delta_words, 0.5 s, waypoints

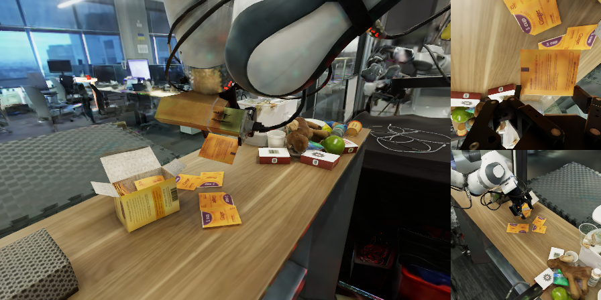R -10 173 485, 7 84 55, -94 -13 31, 73. Camera 313, -1 38 92, 100 3 0

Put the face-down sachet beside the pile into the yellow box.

R left 113 up 30 near 35 tipaway 13 ccw 38 tipright 3 close 40
